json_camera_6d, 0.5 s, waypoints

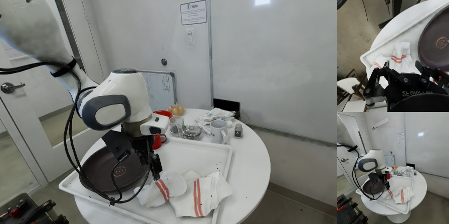R -60 198 626, 14 89 43, -56 -29 78, 88. Camera 589, -14 -88 -44
{"arm": {"position": [-0.060, 0.198, 0.626], "rotation": [-0.820, 0.351, -0.453, -0.555, -0.293, 0.778], "gripper": 0.088}}

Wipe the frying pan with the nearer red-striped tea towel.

{"arm": {"position": [-0.050, 0.210, 0.638], "rotation": [-0.816, 0.362, -0.450, -0.560, -0.302, 0.772], "gripper": 0.088}}
